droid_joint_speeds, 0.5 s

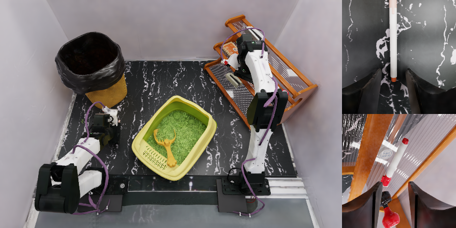R joints 3 122 123 -78 22 -52, 442 -381 197, 23 -38 -89, 74 -53 42, 38. L joints -4 62 21 -14 0 1, 228 290 20, 56 -4 -82, -7 -100 0, 37. Camera -185 3 956, 50 1 -86, 1 -100 -1

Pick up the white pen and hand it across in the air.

[-0.07, 0.17, 0.28, -0.20, -0.18, -0.05, 0.56, 0.01, 0.03, -0.02, 0.04, 0.00, 0.01, 0.58]
